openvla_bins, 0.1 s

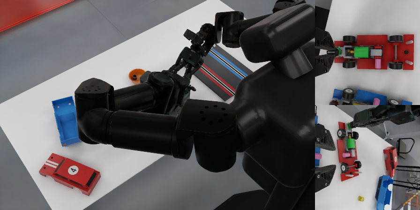R 48 -64 1434, -59 81 1, -72 -53 44, 30. L 51 80 1362, -1 59 81, 62 -63 46, 7. Camera 1170, -1 -62 -78

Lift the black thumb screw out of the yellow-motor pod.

128 128 128 128 128 128 81 128 127 128 128 128 128 0
